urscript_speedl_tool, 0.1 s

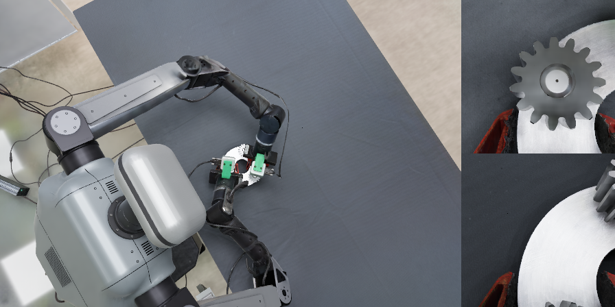R -4 1205 88, 11 72 69, 99 -1 -15, 44. L 89 1205 78, -17 79 -59, -97 -1 26, 44. Camera 1231, 0 99 11, 100 0 0

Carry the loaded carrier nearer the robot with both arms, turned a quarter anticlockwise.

speedl(in_tool([0.000, 0.000, 0.000, 0.00, 0.00, 0.00]), a=5) # right
rq_move(255) # right
speedl(in_tool([0.000, 0.000, 0.000, 0.00, 0.00, 0.00]), a=5) # left
rq_move(255) # left
